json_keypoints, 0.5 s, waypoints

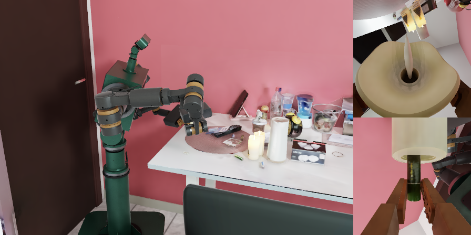R 398 35 206, -22 98 4, -96 -20 -21, 13. L 403 95 108, 72 -69 9, 59 68 44, 52. Base. Camera 377 -1812 812, -3 94 -34, 100 3 0
{"right": {"points": [423.7, -82.1, 201.1, 413.6, 38.3, 209.7, 381.8, 31.6, 202.8]}, "left": {"points": [316.7, 177.3, 97.9, 424.4, 119.2, 124.4, 382.2, 70.7, 92.6]}, "base": [0.0, 0.0, 0.000]}

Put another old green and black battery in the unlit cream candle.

{"right": {"points": [425.1, -79.7, 196.8, 413.1, 40.3, 205.1, 385.2, 34.4, 199.0]}, "left": {"points": [316.9, 175.7, 96.8, 412.6, 103.6, 113.9, 394.2, 82.6, 100.1]}, "base": [0.0, 0.0, -0.001]}
